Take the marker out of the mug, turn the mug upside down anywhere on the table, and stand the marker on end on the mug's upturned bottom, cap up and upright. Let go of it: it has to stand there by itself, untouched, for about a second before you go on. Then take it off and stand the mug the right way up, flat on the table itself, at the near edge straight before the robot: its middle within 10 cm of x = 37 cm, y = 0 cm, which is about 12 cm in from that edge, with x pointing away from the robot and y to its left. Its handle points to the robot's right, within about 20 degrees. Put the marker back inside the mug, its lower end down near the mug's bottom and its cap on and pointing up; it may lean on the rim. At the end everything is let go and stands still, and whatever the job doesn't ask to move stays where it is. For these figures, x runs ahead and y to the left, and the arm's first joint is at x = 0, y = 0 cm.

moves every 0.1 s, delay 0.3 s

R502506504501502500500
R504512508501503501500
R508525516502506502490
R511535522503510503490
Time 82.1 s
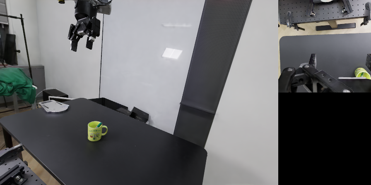C517 R449508380501594465418521553088e411438293

R512540525503512504491
R511542526503513505493
R511541527504514505493
R510541528504514504493
R506529520503511503500
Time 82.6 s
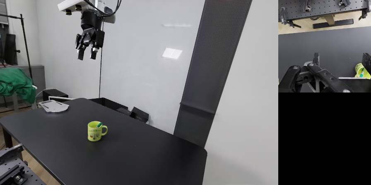C517 R453518387497595468422518560078e414437297

R506529520503511503492
R506530522504512504492
R508535526505513504493
R507528520503511504500
R507531520503511504494
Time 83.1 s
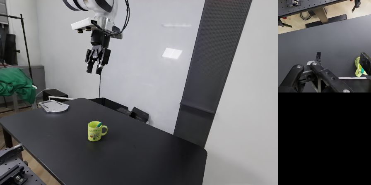C517 R457531395491596472429513569063e419437306

R506532523503512504494
R506536527504514503494
R504528521503511503500
R504530522503511503495
R504531524503512503495
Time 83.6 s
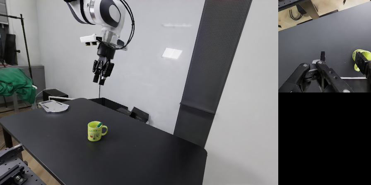C517 R461543403485596477437508577057e425438314

R504535529503514503495
R503527523502511502500
R502529525502511502500
R502530528502512503500
R501533532503514503500
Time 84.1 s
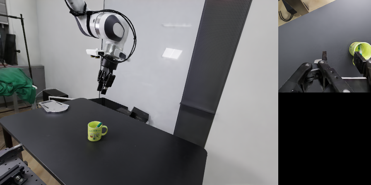C517 R462556410481596482445505584052e430440322

R501526527502511502500
R499529529501511502494
R496530531501512502494
R494534535502513502494
R494527529501511502500
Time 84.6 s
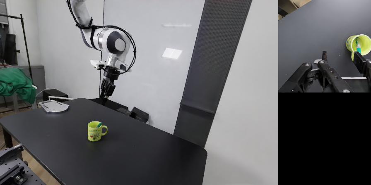C517 R464568416478597486455502589051e436444330

R492529530501511501500
R491530532501512501500
R489533535501513501500
R490526529501510501500
R490528530501510501500
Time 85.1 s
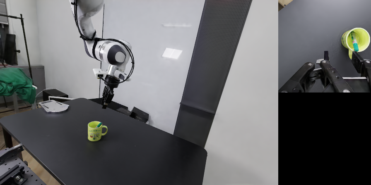C517 R462579424476597490466501594046e440449339

R491529531501511501500
R491529531501512501500
R492525528500510501500
R493522525500509501500
R494518523501508501500
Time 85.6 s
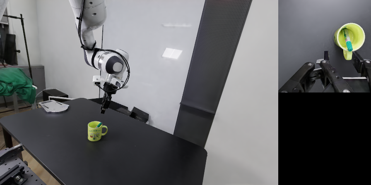C517 R459591432475597493476501597046e443455347

R495515521501508501500
R496512519501507500500
R496509517501506500500
R497508515501506500500
R497507514501506500500
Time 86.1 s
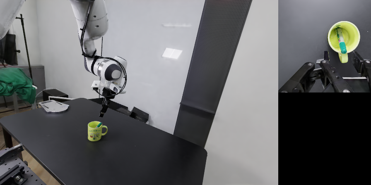C517 R457599438475597495482501598046e445460352

R498507514500506501500
R498507514500505501500
R499506513500505500500
R499504511501504500500
R499502509501504500500
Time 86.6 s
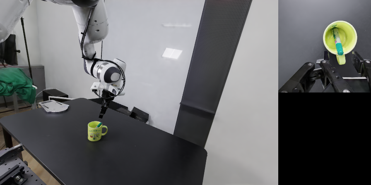C517 R456601440474597495485501599046e446462355

R500500508501503500500
R500499507500503500500
R500499507500503500500
R499499506
R499500504
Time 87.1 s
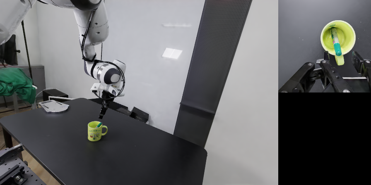C517 R456603441474597496487501599046e446464356

R500501502
hold
hold
hold
hold
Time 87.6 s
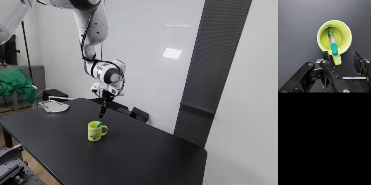C517 R456603443475597497489500599046e445464356

R499498499
R499498499
R499498499
R499499499
hold
R499504499
R499509499500499500500
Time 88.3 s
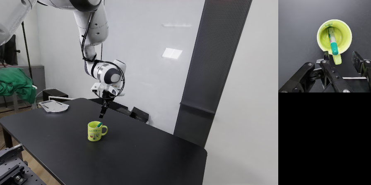C517 R456603443474597497489501599046e445465357

R499518498500498500500
R498526498501497500500
R499524500501497500500
R500524502502496500500
R501521503502495500500
R501518504503495499500
R502515504503496499500
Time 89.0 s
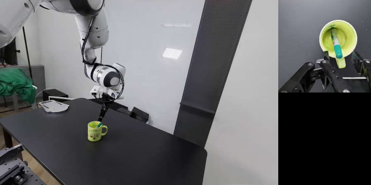C517 R455609441474596495489502599046e446467359

R501514504503496499500
R501513504502496499500
R501513504502495499500
R502511504502496499500
R503510504502496499500
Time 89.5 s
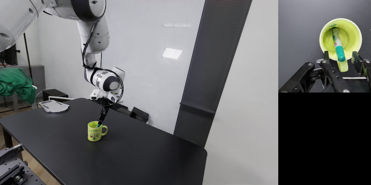C517 R455614441474596495487502599046e447470361

R503510503502496499500
R503508503503496499500
R503506503503496499500
R503505502503496499500
R503504502502496499500
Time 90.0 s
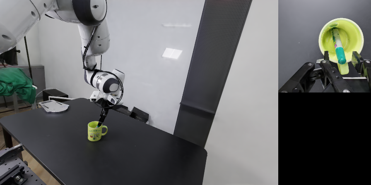C517 R454616441473596494487502599046e448472362

R503503502502497499500
R503503502502497499500
R502503502502497499500
R502503501
R501502500
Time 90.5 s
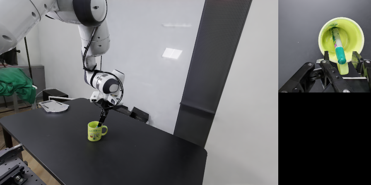C517 R455617442474596495485501599046e448472362

hold
hold
hold
hold
R500499499500500500460
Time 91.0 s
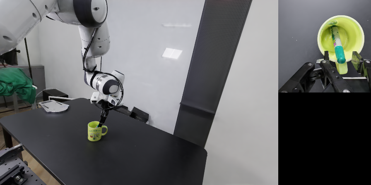C517 R455618442474597496483500599046e448473363

R500499500500500500460
R500499499500500500460
R500498497499500500471
R499495496499500500483
R499495496499500500483
R499495496499500500483
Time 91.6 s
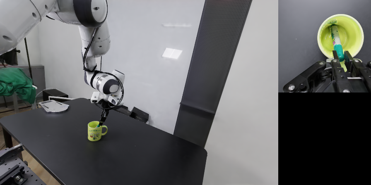C517 R456617443475597496483500599017e448472362

R499495496
R499495496
R499495496
R499495496
R502488496
R504481497
R512463498
R520448500
R528435501
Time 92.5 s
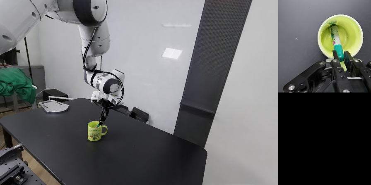C517 R456615443474597495482500598017e448470361

R533427503
R541432504501500497490
R547440505502499494490
R550468503503496491490
R549492502503495488490
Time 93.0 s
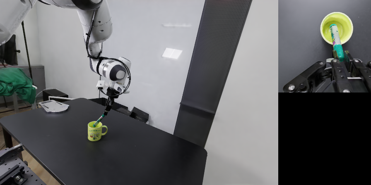C517 R465592443475597495483500599017e447463354

R548511501504493487490
R535516504504495489490
R535521504504494489490
R537523504504494487490
R543525504505493485490
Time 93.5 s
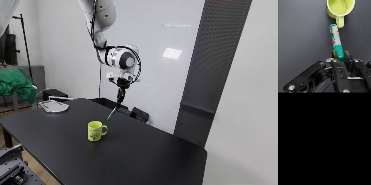C517 R483583442489599498479500598017e447458349

R534522504504494488490
R534523503504494488490
R536524503504493487490
R541526503505492485490
R537535503505492484490
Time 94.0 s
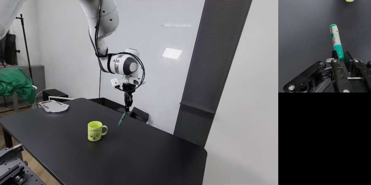C517 R497589442504600501473500596017e448460351

R530541503505493485490
R519538503505495488490
R509537504504497490490
R504532505504498492490
R502526505503499493490
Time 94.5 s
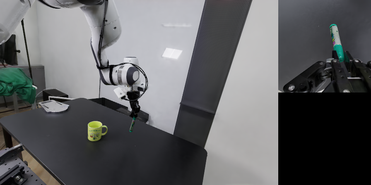C517 R510598441521597508463501593017e449465355

R502521505503500494490
R503517504503500495490
R503515503502500496490
R503515502502501497490
R503512502502501498490
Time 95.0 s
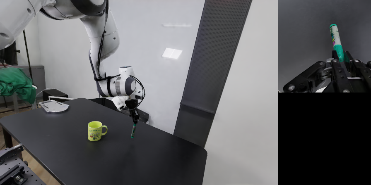C517 R510607442527596511461501592017e448470360

R503512503502501498490
R503513503502501498490
R503512503502501498490
R504512503502501498490
R504512503502502498490
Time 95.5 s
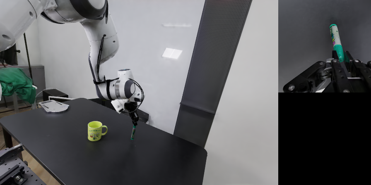C517 R510610441528595511460501592017e448471362

R504510504502502498490
R504508504502501497490
R505506505502501497490
R505506505501501497490
R504505505
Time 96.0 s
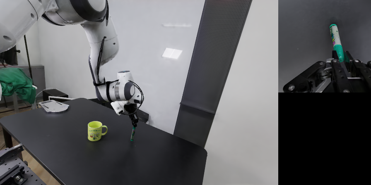C517 R510612441527595511460501592017e448473362

R504506505
R503505505
R503504505
R503503504
R503501503
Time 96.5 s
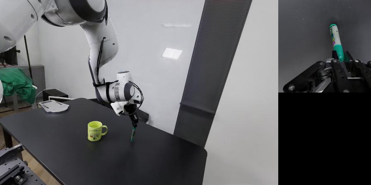C517 R510613441529595512461501592017e448473363

R503499501
hold
hold
hold
R499499499
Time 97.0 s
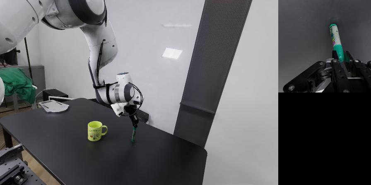C517 R511613442530595512461501592017e447475365

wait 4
R499499499
R500497498
R501494498
R500494498
R500494499
R499495499500500501529
R499495499500500501529
R499495499500500501529
R498495499500500501519
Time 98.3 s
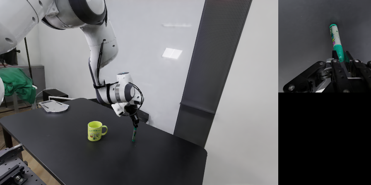C517 R512613442531594512461501592017e447475364

R497496499500500501507
R497497498
R497499497
R498500497
R498501497
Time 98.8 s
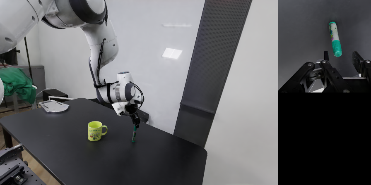C517 R512612443530594513462500592046e447474364

R498501497
R498501497
R499501498
R498493498
R498486499
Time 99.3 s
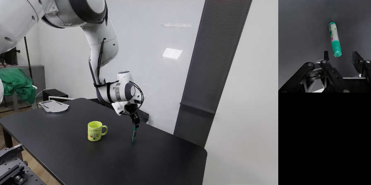C517 R512612442530595512462500592046e448474363

R496474499499499502500
R494464498499499503500
R484464499496500509500
R475467500494501515500
R466483503492502522500
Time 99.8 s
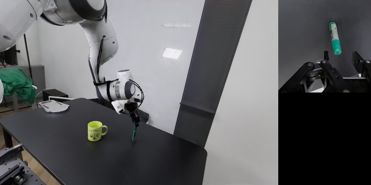C517 R511607442529595511461501592046e448471361

R463497508492503525500
R463510514492503526500
R464519518492504527500
R465524522492504527500
R465528525492504528500
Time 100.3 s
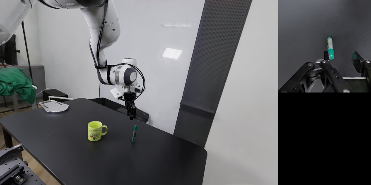C517 R498598440506600500462502592046e451465355

R466530527493504528500
R467530527493504528500
R477526526496504521500
R480525525497504519500
R481523523497504518500
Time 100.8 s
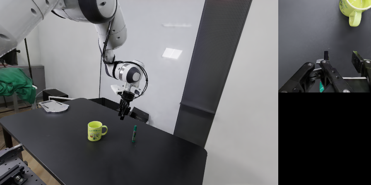C517 R483602441474596486464503593046e458473358

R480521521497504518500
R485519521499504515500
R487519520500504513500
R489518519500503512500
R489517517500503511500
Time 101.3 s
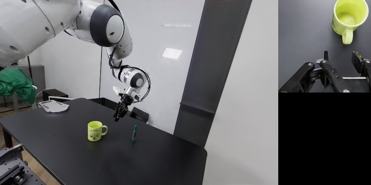C517 R477607443456588480465504594046e463485362

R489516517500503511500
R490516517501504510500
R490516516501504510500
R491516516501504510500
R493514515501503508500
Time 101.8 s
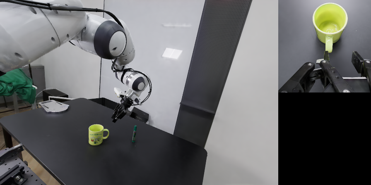C517 R473609445449583478466504594046e465492364

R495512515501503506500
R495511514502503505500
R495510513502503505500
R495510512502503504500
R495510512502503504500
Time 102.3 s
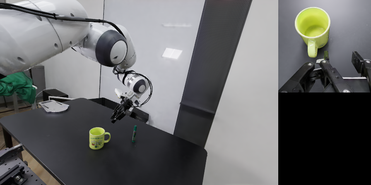C517 R472610445445580477466503594046e466497365

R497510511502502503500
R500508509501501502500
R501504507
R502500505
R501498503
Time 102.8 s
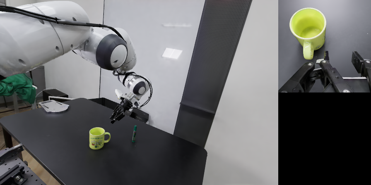C517 R471613447441578480468501595046e466500366

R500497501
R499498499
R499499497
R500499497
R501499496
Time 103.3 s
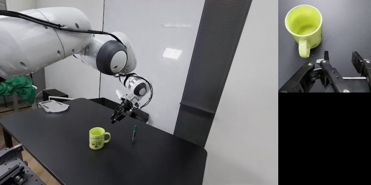C517 R471613449441578480468500595046e466503367

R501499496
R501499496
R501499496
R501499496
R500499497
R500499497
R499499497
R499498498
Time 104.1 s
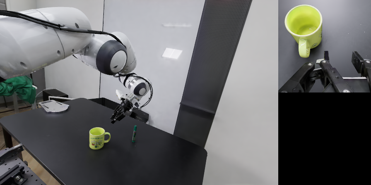C517 R471613449441578480468500595046e466502367

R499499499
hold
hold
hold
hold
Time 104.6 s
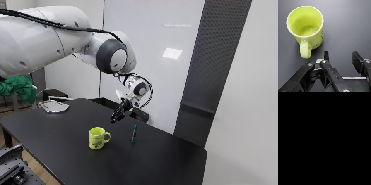C517 R471613448441578479468501595046e466502367

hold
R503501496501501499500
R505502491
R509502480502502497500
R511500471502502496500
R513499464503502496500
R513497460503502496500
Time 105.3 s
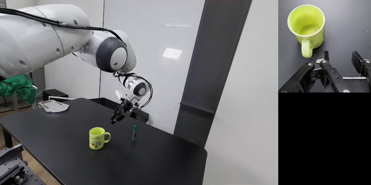C517 R472614447443580480469502595046e467498365

R511496462503502496500
R508496465503502497500
R503496474503501498500
R500496483
R496502491
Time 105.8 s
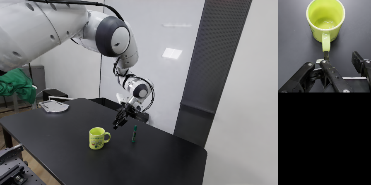C517 R478615434448584484473502596046e468488360

R492508497
R488519499
R485528500
R482535501
R480540503
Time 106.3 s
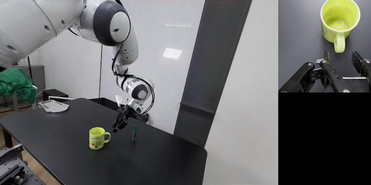C517 R478616428449585484474502597046e467483358

R480541505
R482540506502499501500
R500500500500500500500
R500500500
R502495501
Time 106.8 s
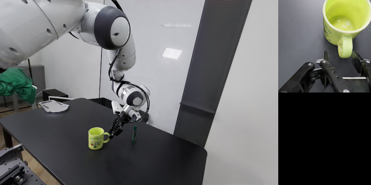C517 R474625425449585484474503597046e467485359

R501495502
R499496502
R497496502
R497497502
R497497502
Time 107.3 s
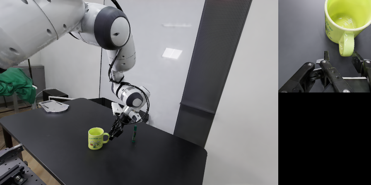C517 R475626425450585484475503597046e467485359

R497498502
R497499502
R498499502
R499500502
hold
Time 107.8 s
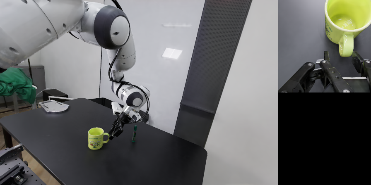C517 R474625425450585484475503597046e467485359

hold
hold
R500501504501501501460
R499502507502502501460
R496507509502502502460
R495512510503503502471
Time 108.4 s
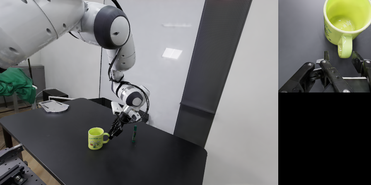C517 R474625425450585484475503597044e467485359

R493518508502502501483
R492522506502502501483
R492523505502501501483
R491526504
R490529503
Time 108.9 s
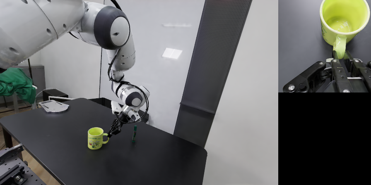C517 R472625426448584486476501597017e467485359

R489532502
R490532501
R489534500
R489537499
R488538499
